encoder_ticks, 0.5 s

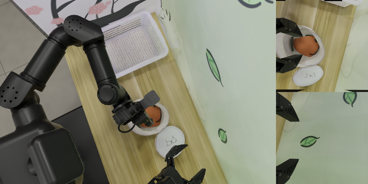R joints 6 -8 -12 -158 -18 73 4, 485 -230 267, 95 16 -27, 17 -99 0, 108. L joints -93 36 -98 -131 160 -16 83, 374 10 158, 23 -5 -97, 13 -99 8, 59. Camera 316 -38 1243, 7 14 -99, 90 -44 0
2115,1961,1916,247,1846,2873,2095,108,991,2461,932,561,3867,1871,2994,59

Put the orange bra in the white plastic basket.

2115,1961,1916,247,1846,2873,2095,108,996,2448,833,615,3835,1862,2905,41
